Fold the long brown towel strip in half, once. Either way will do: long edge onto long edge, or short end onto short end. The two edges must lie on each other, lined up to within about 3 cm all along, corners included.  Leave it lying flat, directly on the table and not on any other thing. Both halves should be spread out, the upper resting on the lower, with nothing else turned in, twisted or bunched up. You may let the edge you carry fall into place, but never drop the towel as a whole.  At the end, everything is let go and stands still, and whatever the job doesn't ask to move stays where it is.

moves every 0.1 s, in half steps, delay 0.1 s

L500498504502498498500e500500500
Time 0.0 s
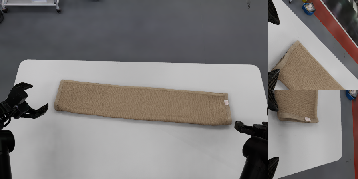C563 R619751342502578563600501495096e574710239 L404746371539562568565533432096e408703246

L503490516504494494500e500498502
L508482530507488490500e498496506
L510472544509482486500e496494508
L511470550509478482500e497492510
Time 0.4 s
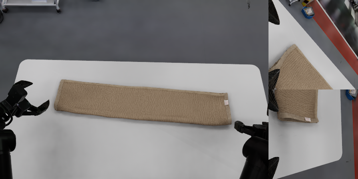C563 R619751342502578563600501495096e574710239 L405744376538557573572532438096e408703247

L511472552509474480500e497492512
L510484548505470478500e497492512
L514498541499470478500e495490514
L514512531493470480500e495488514
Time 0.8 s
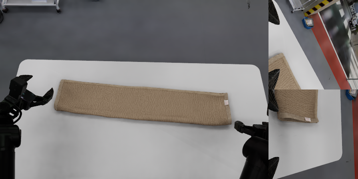C563 R619751342502578563600501495096e574710239 L406740386529548583588521457096e407701249

L515526519487470483500e495490514
L520540503483472485500e495490512
L524548491479474489500e495490510
L523556479476478491500e495490510
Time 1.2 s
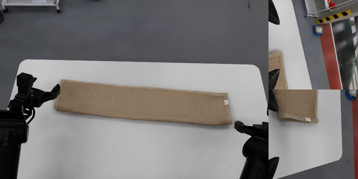C563 R619751342502578563600501495096e574710239 L408747388516554583597506477096e406699251

L527554473476484495500e497492510
L522550467478488499500e496492508
L520542467480490501500e496494506
L515530473484494501500e496494504
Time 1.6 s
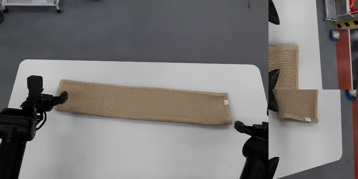C563 R619751342502578563600501495096e574710239 L412759382508567574599500489096e406698253

L511514485492498500500e498496504
L504502496e498498500
hold
hold
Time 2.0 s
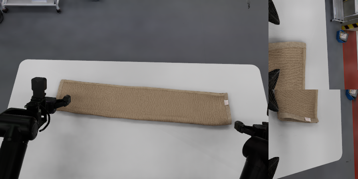C563 R619751342502578563600501495096e574710239 L414762379506571570600500491096e405697253

hold
hold
L500506498500500500460
L500512496500500500460
L500516494500500500460
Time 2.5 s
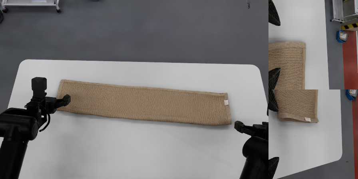C563 R619751342502578563600501495096e574710239 L414762379506570571600500491076e405697253

L500520492500500500470
L502518494500500500486
L502518494498500500494
L504518496
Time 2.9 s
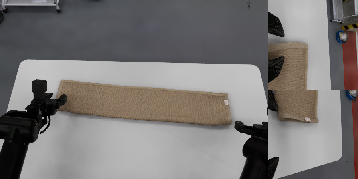C563 R619751342502578563600501495096e574710239 L414764378506570571600500491048e406698252

L502518498
L504516498
L502516498
L502518498
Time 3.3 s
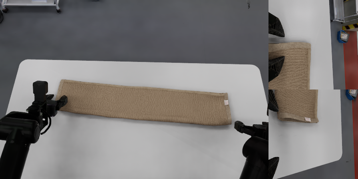C563 R619751342502578563600501495096e574710239 L414767378506570571600500491047e406698253

L504520498
L500500500500500500500
L500500500
hold
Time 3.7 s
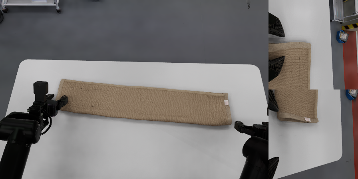C563 R619751342502578563600501495096e574710239 L414768379506570571600500491047e407698253

hold
hold
hold
L500502500500500500460
